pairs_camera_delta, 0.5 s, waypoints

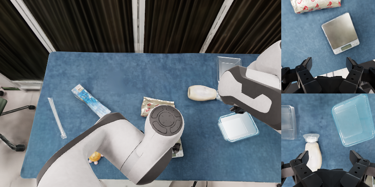R 347 17 752, -1 36 93, -8 93 -36, 85. L 58 184 703, 2 40 92, 95 29 -14, 72. Camera 856, 0 -38 -92

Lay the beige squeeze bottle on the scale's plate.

R: position x=-66 y=-46 z=+83 rotation rx=-1.7 ry=+0.5 rz=+0.3 | L: position x=-110 y=-71 z=+20 rotation rx=+1.4 ry=+17.1 rz=+42.8 grip=-1
